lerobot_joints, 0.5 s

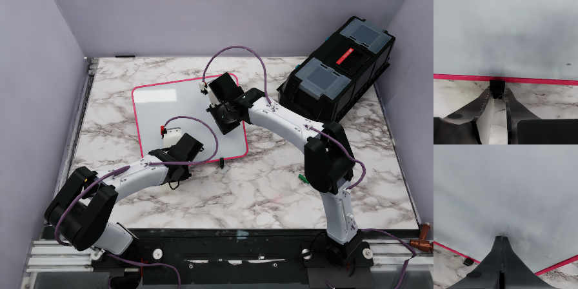R joints 40 121 102 -40 1 2, 381 25 95, 40 32 -86, 62 -79 -1, 0. L joints -38 84 41 -25 -24 -45, 253 172 27, 52 12 -84, 21 -98 -1, 14. Camera -157 43 956, 48 0 -88, 0 -100 0
{"right_j1.pos": 40.4, "right_j2.pos": 121.1, "right_j3.pos": 102.5, "right_j4.pos": -39.9, "right_j5.pos": 1.2, "right_j6.pos": 2.3, "right_grip.pos": 0, "left_j1.pos": -38.4, "left_j2.pos": 84.3, "left_j3.pos": 41.3, "left_j4.pos": -24.7, "left_j5.pos": -24.2, "left_j6.pos": -44.9, "left_grip.pos": 14}

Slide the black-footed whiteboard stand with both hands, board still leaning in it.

{"right_j1.pos": 44.1, "right_j2.pos": 122.7, "right_j3.pos": 97.3, "right_j4.pos": -22.6, "right_j5.pos": 2.7, "right_j6.pos": 1.7, "right_grip.pos": 0, "left_j1.pos": -23.1, "left_j2.pos": 80.4, "left_j3.pos": 36.7, "left_j4.pos": -17.3, "left_j5.pos": -16.4, "left_j6.pos": -26.3, "left_grip.pos": 10}
